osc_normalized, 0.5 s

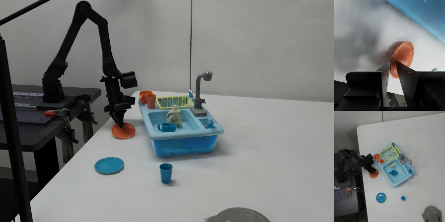R 253 60 29, 24 -26 -93, 60 -71 36, 13. Camera 695 -1136 590, -18 91 -37, 98 20 0

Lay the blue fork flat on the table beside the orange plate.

[-0.006, 0.000, -0.045, 0.016, -0.002, 0.004, 0.42]
